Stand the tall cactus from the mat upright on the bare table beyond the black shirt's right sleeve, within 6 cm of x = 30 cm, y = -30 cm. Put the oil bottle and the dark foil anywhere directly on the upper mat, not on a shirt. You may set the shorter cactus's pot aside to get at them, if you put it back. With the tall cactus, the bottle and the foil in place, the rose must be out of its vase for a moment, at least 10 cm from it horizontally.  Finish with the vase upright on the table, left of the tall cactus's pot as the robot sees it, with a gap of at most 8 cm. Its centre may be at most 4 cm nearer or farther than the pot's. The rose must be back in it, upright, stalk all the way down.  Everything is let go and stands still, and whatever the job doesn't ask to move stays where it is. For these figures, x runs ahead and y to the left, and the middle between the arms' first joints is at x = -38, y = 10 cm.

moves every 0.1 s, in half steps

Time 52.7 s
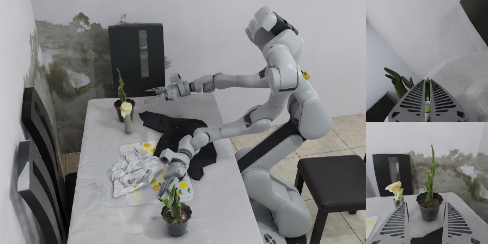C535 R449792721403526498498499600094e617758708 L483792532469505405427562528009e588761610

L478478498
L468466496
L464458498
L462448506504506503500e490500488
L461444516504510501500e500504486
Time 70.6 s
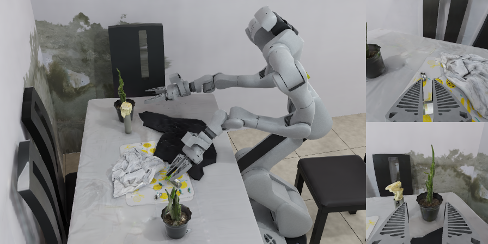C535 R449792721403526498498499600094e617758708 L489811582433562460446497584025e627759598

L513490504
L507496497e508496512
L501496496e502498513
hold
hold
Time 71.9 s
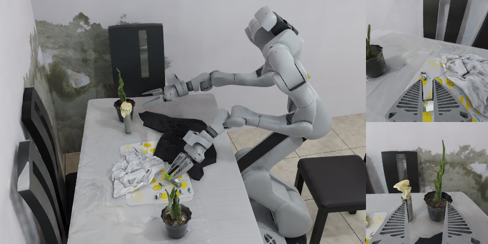C535 R445794712406531484483500599094e611759714 L490810582433562459446497584026e629758599

R432482411509440481500e376514608
R447468432512444480500e365496612
R467460466512456480500e380482597
R481464493508474487500e418480565
R489480504505490495500e463488528
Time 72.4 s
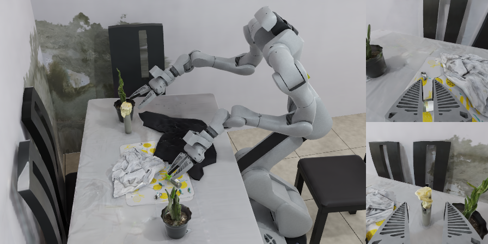C535 R437788698425547454448500585094e587758735 L490810582433562459446497584026e629758599

R495494503
R497498504
R499498506
R499500504
R499500504
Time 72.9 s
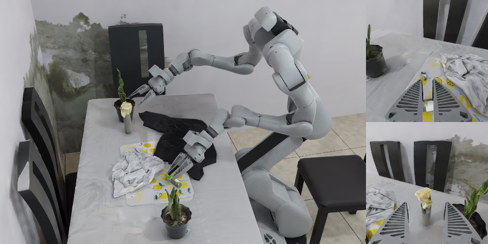C535 R437788698425548454447500585094e585758736 L490810582433562459446497584026e629758599

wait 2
R491506494500496500500
R482512485500490500500
R471518471500486502500
R465518470500484502500
R473508481500490502500
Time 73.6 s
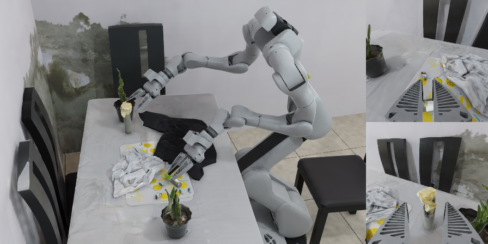C535 R432792693430548446439500579094e578757737 L490810582433562459446497584026e629758599

R474504487
R479512480500496502500
R479510480
R482506485
R486504485
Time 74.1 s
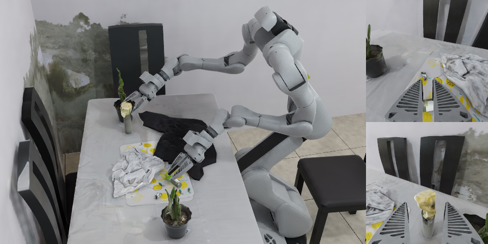C535 R428795690431547445438500578094e573757735 L490810582433562459446497584026e629758599

R490504488
R490504488
R490504488
R490504488
R492504490
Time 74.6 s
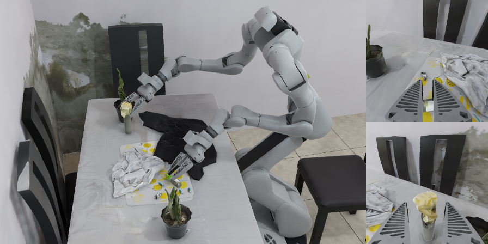C535 R425796689431547445438500578094e571757734 L490810582433562459446497584026e629758599

R493502491
R495502493500500500494
R499500494500500500494
R501502494500500500488
R501502494500500500488
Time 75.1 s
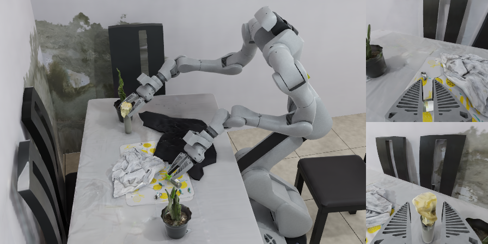C535 R424796688431547445438500578080e570757734 L490810582433562459446497584026e629758599

R501502494500498500488
R501502496500498500488
R500500498500500500488
R500498500500500500488
R500500500500500500488
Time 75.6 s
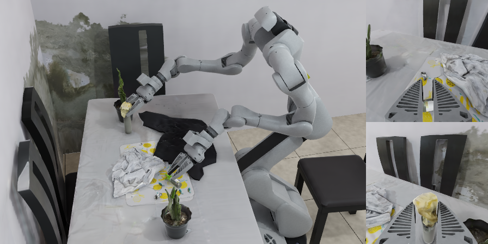C535 R425796688431547445438500578055e570757733 L490810582433562459446497584026e629758599

R500502500500500500488
R500502500500500500488
R500502500500500500488
R500500500500500500494
R500500500500500500494
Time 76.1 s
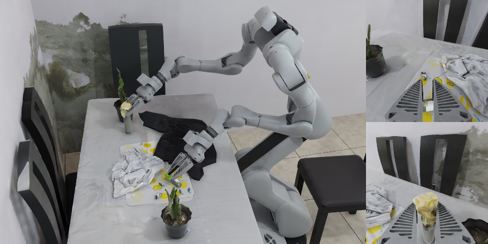C535 R425796688431547445438500578048e570757733 L490810582433562459446497584026e629758599

R500500500500500500494
R500500500500500500504
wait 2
R500480500
R500462500
R500428502
R498404502
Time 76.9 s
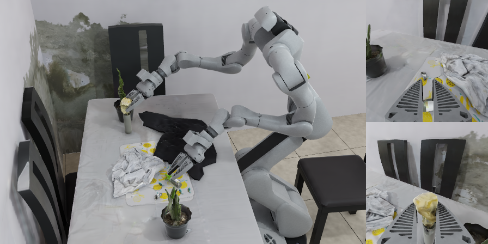C535 R425787687431548445438500578048e568756735 L490810582433562459446497584026e629758599

R498390502
R498388500
R499390494
R500394488
R502424466
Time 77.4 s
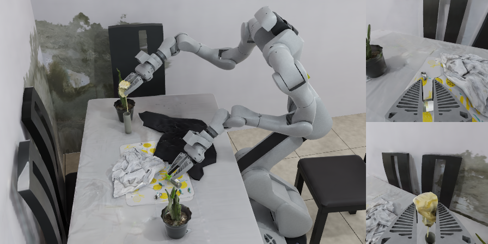C535 R425763686431548445438500578047e560752737 L490810582433562459446497584026e629758599

R503454446
R509478426
R509484424
R509488426
R508488428
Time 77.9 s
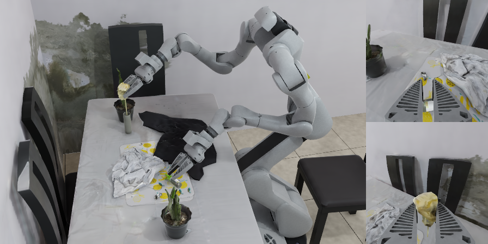C535 R427759670431548445438500578047e556754730 L490810582433562459446497584026e629758599

R508490430
R507490434e486502473
R503490458e490498490
R504490466
R506494465
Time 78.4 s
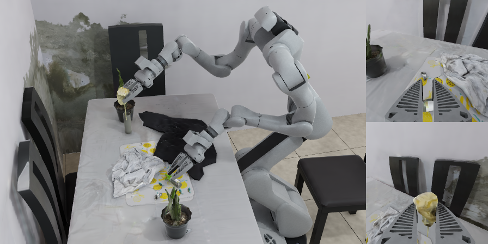C535 R428758656431548445438500578047e553755723 L490810582433562459446497584026e629758599

R507494461
R503494470
R501494482
R502494486e493496505
R502496486e492496509
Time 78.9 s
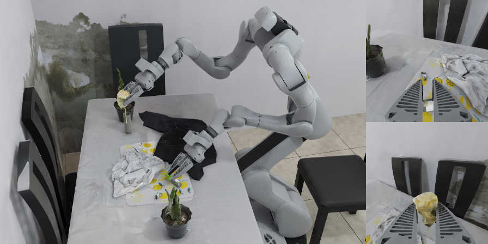C535 R429757650431547445438500578047e552755719 L490810582433562459446497584026e629758599

R502496488
R500496488
R502496486
R503496484
R504498487
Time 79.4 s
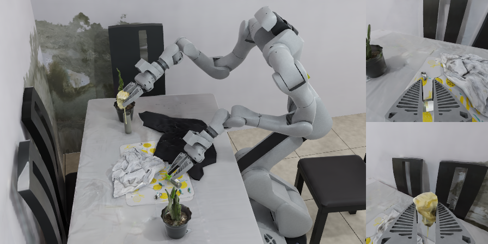C535 R429757647431547445438500578047e552755719 L490810582433562459446497584026e629758599

R503498492e494496511
Re495494515
R497498504
hold
hold
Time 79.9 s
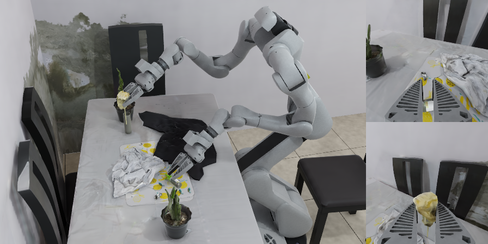C535 R429757647431547445438500578047e551754720 L490810582433562459446497584026e629758599

hold
hold
hold
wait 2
R497502518
R495502538
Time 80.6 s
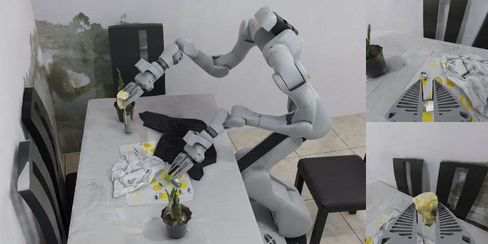C535 R429756649431547445437500578047e551754723 L490810582433562459446497584026e629758599

R492504559
R492508570
R491510574e512482569
R491510574e514478569
R486508581
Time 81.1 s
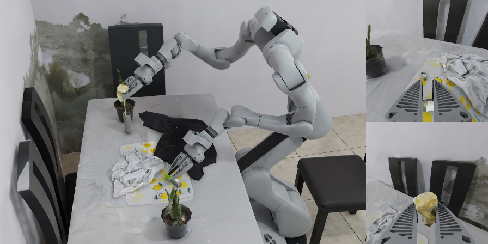C535 R426757665431547445437500578047e554750736 L490810582433562459446497584026e629758599

R491510576
R491510574
R491510574
R492514572
R492522572
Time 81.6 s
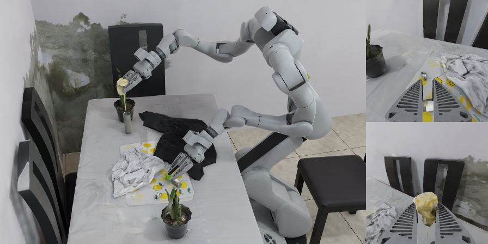C535 R424758682431547444437501578047e558746746 L490810582433562459446497584026e629758599

R493540552
R496552532
R502556513
R503556505
R504562501
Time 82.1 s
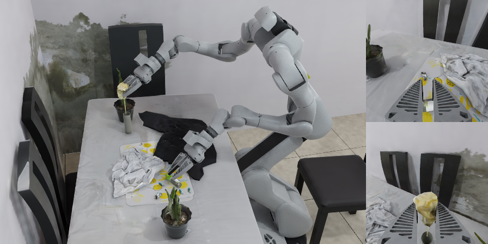C535 R423770688431547445438500578046e563747747 L490810582433562459446497584026e629758599

R504570501
R506576501
R506570501
R504546499
R504538499
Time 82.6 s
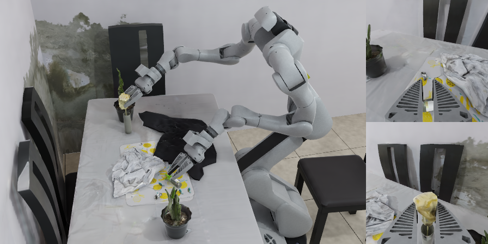C535 R423784688431547445438500578046e567750745 L490810582433562459446497584026e629758599

R502540500
R504542501
R504532501
R504522499
R504520499
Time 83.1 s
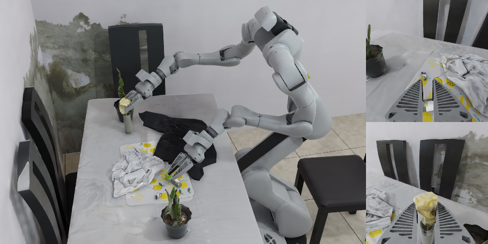C535 R423791688431547445438500578046e568751744 L490810582433562459446497584026e629758599

R504520499
R504520499
R502516498
R502516498
R502516498
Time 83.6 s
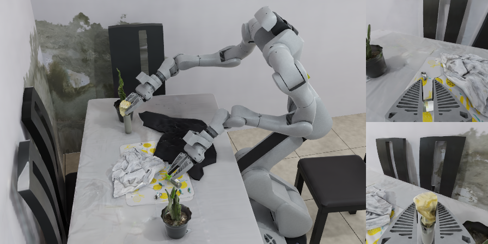C535 R424795688431547445438500578046e569752743 L490810582433562459446497584026e629758599

R502514498
R502508498
R502504498
R502504498
R502504498
R502504498
R502504498
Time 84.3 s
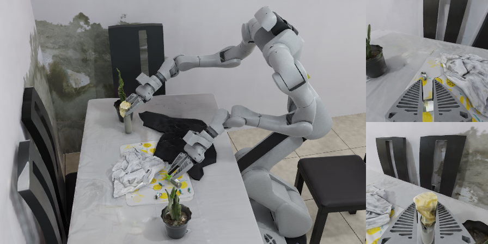C535 R424796688431547445438500578046e569752743 L490810582433562459446497584026e629758599

hold
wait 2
R500500500500500500504
R500500500500500500540
R500500500500500500540
R500500500500500500532
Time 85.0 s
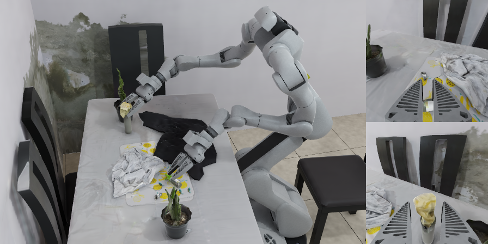C535 R424796688431547445438500578084e569752743 L490810582433562459446497584026e629758599

R500500500500500500512
R500500500500500500505
hold
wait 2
R512492510
R523484518
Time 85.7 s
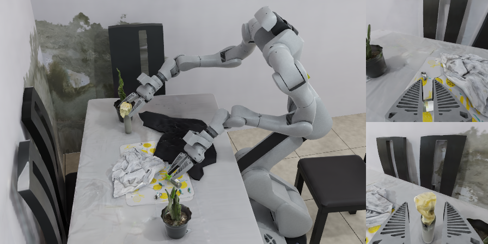C535 R425795689431547445438500578091e571752744 L490810582433562459446497584026e629758599

R534474526
R542476528
R531488520
R528492515
R524484516
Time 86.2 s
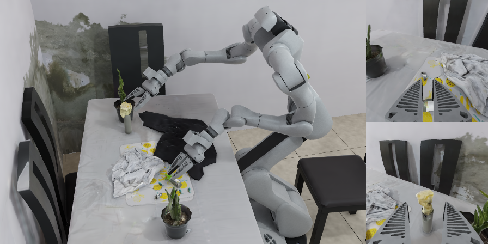C535 R432790694431547445438500578091e577750749 L490810582433562459446497584026e629758599

R524486516
R520488512
R515492509
R513492506
R511492508
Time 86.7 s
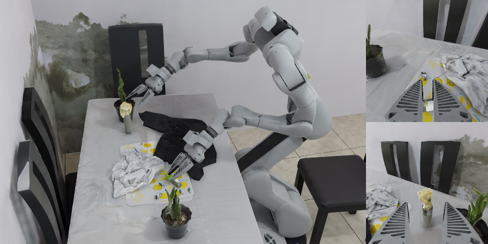C535 R436788697431547445438500578091e581749751 L490810582433562459446497584026e629758599

R509492506
R509490506
R509490506
R509492506
R506494503
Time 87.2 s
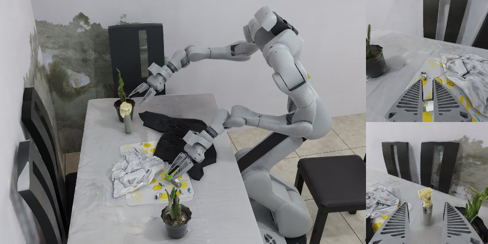C535 R438787699431547445438500578091e583748752 L490810582433562459446497584026e629758599

R502496500
R500496500
R500496500
R500496500
hold
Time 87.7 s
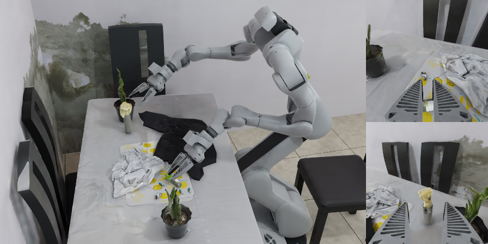C535 R438786699431547445438500578091e583748752 L490810582433562459446497584026e629758599

hold
hold
hold
hold
hold
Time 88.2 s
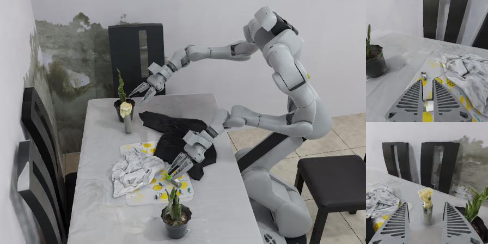C535 R438786699431547445438500578091e583748752 L490810582433562459446497584026e629758599

hold
hold
hold
hold
hold
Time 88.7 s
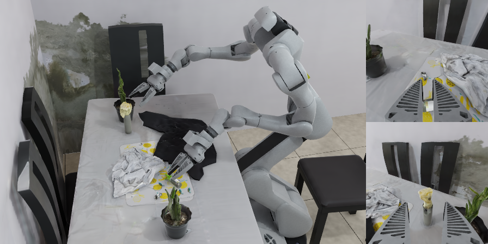C535 R438786699431547445438500578091e583748752 L490810582433562459446497584026e629758599

hold
hold
hold
